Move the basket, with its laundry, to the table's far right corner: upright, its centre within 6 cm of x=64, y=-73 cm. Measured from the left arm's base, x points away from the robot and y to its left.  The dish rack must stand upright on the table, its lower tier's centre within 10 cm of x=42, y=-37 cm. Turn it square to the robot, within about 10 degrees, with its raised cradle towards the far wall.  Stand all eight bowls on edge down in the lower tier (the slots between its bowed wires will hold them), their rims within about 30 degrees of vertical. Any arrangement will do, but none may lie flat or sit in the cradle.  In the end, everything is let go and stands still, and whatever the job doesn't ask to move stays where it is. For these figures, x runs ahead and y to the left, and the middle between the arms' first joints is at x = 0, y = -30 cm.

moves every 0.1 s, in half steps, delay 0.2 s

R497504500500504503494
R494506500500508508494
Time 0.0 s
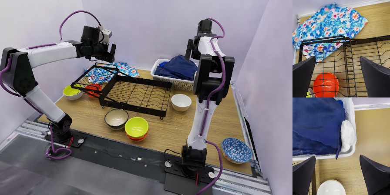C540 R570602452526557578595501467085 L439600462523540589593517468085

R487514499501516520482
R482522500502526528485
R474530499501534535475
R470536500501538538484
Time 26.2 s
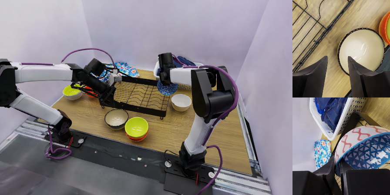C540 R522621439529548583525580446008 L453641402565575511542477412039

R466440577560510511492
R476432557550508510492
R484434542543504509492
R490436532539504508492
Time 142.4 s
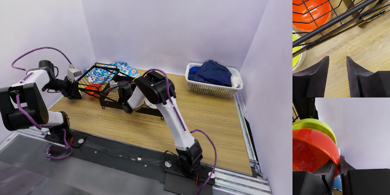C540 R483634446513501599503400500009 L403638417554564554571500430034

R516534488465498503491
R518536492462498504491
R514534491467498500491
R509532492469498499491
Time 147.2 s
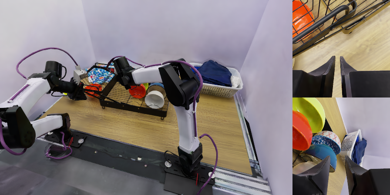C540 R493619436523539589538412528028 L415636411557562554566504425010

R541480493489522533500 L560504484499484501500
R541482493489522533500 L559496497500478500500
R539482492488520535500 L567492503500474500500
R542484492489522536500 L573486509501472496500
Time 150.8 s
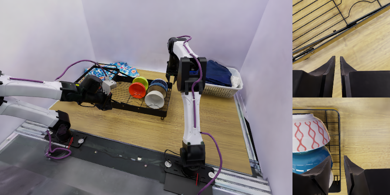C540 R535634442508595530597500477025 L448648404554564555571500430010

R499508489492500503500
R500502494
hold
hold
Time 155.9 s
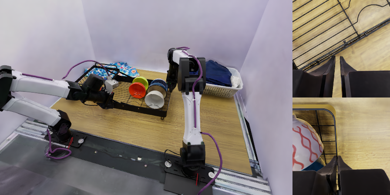C540 R536649440507597525597499475003 L449652410553566554571500430010

R494502500
R494494500
R494486500
R497480497500500500498
R497472495500502500498 L500498503
R502470486500506500498 L500498506
R504468477500510500498 L499498510
R508470464501514501498 L501498514
R509470451500518503498 L500498518
R510472434499524501498 L501498523
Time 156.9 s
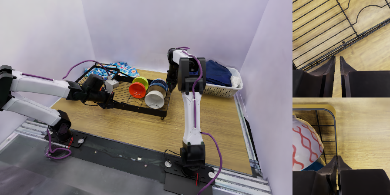C540 R536649440507597525597500475003 L449652411553565554571500430010

R511472427497528500498 L500498524
R511472416497530500498 L503496527
R512472409496532502498 L506494527
R510474402496534502498 L509492529
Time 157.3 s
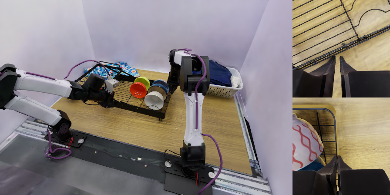C540 R537649435509596526594501466003 L448652414552565555572501431010

R507474399496536502498 L513490530499506499500
R501474394496536502498 L516490533500506497500
R497474393496538502498 L520488534500506497500
R491474393496538502498 L523488537498508496500
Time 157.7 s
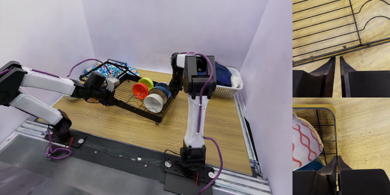C540 R539649424513596525587501450003 L448653418550566556573502432010

R487474392496540502498 L528486538498508496500
R480476394497542500498 L531486541500508494500
R471476394497542500498 L535486542500508494500
R463476397499542501498 L539486546498508493500
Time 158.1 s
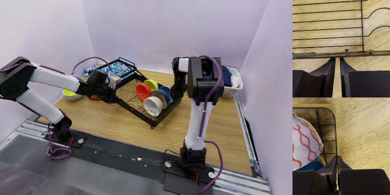C540 R539648411517596521575501434003 L449654424549567556574503433010

R457476400497542503498 L544484547500508492500
R451476405497542503498 L551482548498510490500
R447476410496542504498 L557480548499510489500
R441476416496542504498 L564480549498512487500
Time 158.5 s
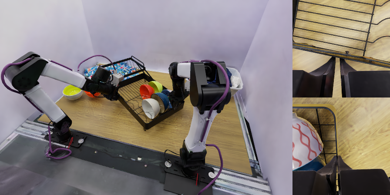C540 R535648399523596517558501418003 L451654432546568557575505434010

R437478420495542506498 L568478547499512486500
R434478427496540507498 L574476547499514486500
R432478432496538507498 L579476544498514485500
R430478440496538507498 L583478539496516483500
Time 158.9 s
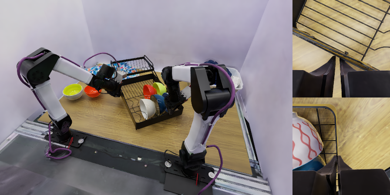C540 R529648390527596511537501407003 L454655441544568559576507436009

R426478448496536507498 L586480536495516485500
R425478458495532509497 L585484531492518485500
R424478467495530509497 L585484528492518485500
R422478482492512509497 L581488521491518486500
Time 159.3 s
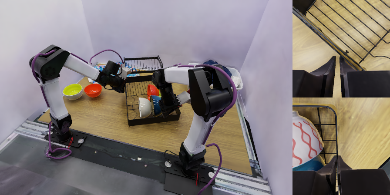C540 R521648384530595506515501401003 L461654451544566561577508436009

R419476492488496511497 L577490515489516488500
R416476501485482511497 L576494508488516489500
R417476503484472512497 L577498501485518490500
R417478503484468515496 L576500493485520490500
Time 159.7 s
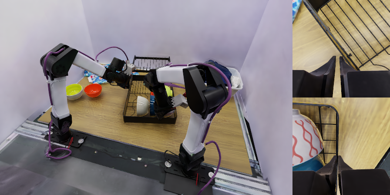C540 R514648382532595500501499400004 L467653460544563563577509437009

R417478503484468518495 L577504486482522490500
R419478503486468519494 L574506477480522490500
R421478502486468519494 L573510472480522490500
R423484499487470521493 L570512463478524491500
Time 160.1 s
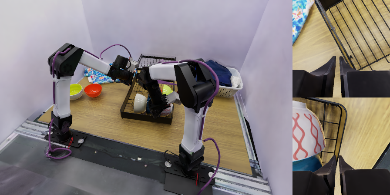C540 R509648384533594495504494400007 L472651467543561566578510439008

R426488499488470519493 L567514455478524491500
R435490495490472520492 L562516448475526491500
R436494494490472520492 L559518443475526491500
R439500494491472522492 L558520441475526491500
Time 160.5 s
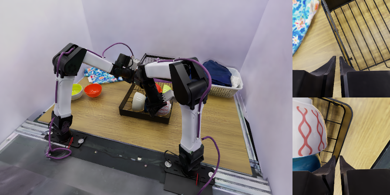C540 R506648386534594493507490401009 L474650471543560567579511440008

R439504494491472522492 L556520440475526491500
R439510494491472522492 L556520440475526491500
R439516494491472522492 L556520440475526491500
R439518494491472522492 L556520440475526491500
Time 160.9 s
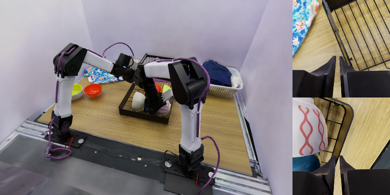C540 R505648386534594493507490401009 L475650472543560567579511440008

R439518494491472522492 L556520440475526491500
R439518494491472522492 L556520440477526490500
R439518494491472522492 L556520440477526490500
R439518494491472522492 L556520440477526490500
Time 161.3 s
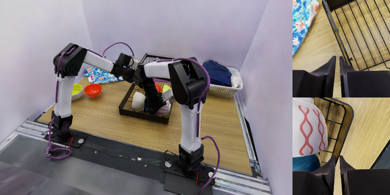C540 R505648386534594493507490401009 L475650472543561567579511440008

R439518494491472522492 L556520440477526490500
R439518494491472522491 L556520440477526490500
R439518494491472522492 L556520440477526490500
R439518494491472522492 L556520440477526490500
R446516495491472519507 L548518443480522493500
R456514495491472516500 L540516450481520494500
R470510497491472510514 L516510464488514495500
R487506499492474506508 L494506476494506497500
R496504499493480502509 L472498478497504500500
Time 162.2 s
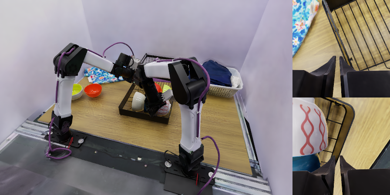C540 R505648386534594493510489401010 L475650472543561567579511440008

R515496498494488495500 L450494475497502503500
R515496495494492492500 L425482460493500505500
R515496495495494493500 L411470453490498505500
R514496496495494493500 L417470452488498505500
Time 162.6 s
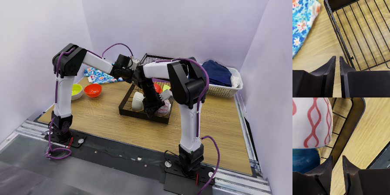C540 R502649387530595495519489402019 L473650472543557569579512440009

R514496496497496492500 L416478447481486510517
R514496496497496492500 L414496437474476514517
R514482496497496492500 L405516426466464520523
R512468495495496493500 L395526422460454524512
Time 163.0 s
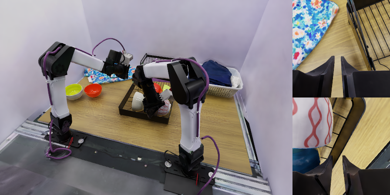C540 R502649386530595495520488403019 L463639471541552575583513446019

R512442495497496495500 L392526423460450524508
R517420493498496493500 L392524423459448522500
R516432491498496493500 L414522431464460519500
R542436483502484491506 L417510434467458516500
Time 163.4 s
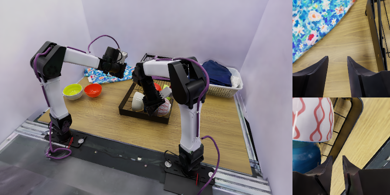C540 R502645387531595495521488403019 L452637467522558578592515463037

R565440475506472490506 L415502433468456517500
R586438472512460489509 L405496429467450519500
R600440469515452486505 L399490426469446520500
R579462474509460487500 L415498430471458517500
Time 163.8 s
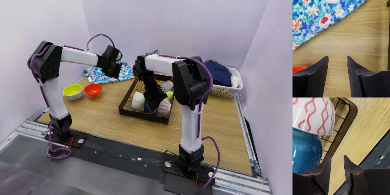C540 R506636387532595499527490404025 L444636464504564576596517480037

R574472483510458485500 L414506428471460517500
R576476490510454485500 L412514427470462519500
R565484491509462487500 L423512434471468517500
R572472492513460488500 L429528442474476514500
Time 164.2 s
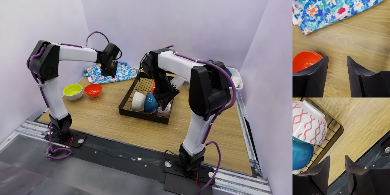C540 R517629382535593511544494410029 L437634461488567573598520498037

R570468493516456488500 L434544444475482513500
R561480495513462488500 L443548447477486511500
R559478497513462488500 L447550445477490511500
R551480500513462488500 L458540451479492511500
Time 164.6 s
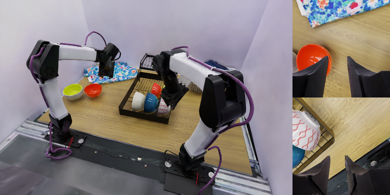C540 R528625380535591522559497419029 L431635459480569569597522507037

R551486500511464488500 L462536455481494510500
R541486502511472491500 L464532457482494508500
R533488505509474492500 L464530457481494510500
R525492509508478494500 L464526457481494510500
